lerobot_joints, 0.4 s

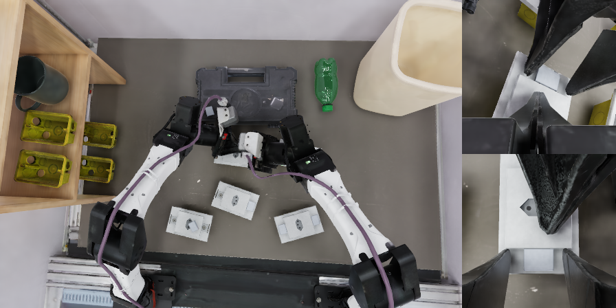R joints 24 120 86 -21 -44 -47, 404 -9 66, 7 80 -60, 100 -9 0, 50. L joints -17 130 93 -16 64 18, 422 22 69, -2 -93 -36, -84 -18 52, 0. Camera 314 -1 861, 11 6 -99, 4 -100 -6
{"right_j1.pos": 24.0, "right_j2.pos": 120.3, "right_j3.pos": 86.0, "right_j4.pos": -21.3, "right_j5.pos": -43.6, "right_j6.pos": -46.5, "right_grip.pos": 57, "left_j1.pos": -17.2, "left_j2.pos": 130.2, "left_j3.pos": 92.5, "left_j4.pos": -16.4, "left_j5.pos": 64.1, "left_j6.pos": 17.9, "left_grip.pos": 0}

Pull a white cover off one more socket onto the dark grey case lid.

{"right_j1.pos": 23.8, "right_j2.pos": 121.4, "right_j3.pos": 84.7, "right_j4.pos": -19.4, "right_j5.pos": -43.0, "right_j6.pos": -46.5, "right_grip.pos": 57, "left_j1.pos": -17.4, "left_j2.pos": 131.4, "left_j3.pos": 90.6, "left_j4.pos": -18.1, "left_j5.pos": 61.3, "left_j6.pos": 18.0, "left_grip.pos": 0}
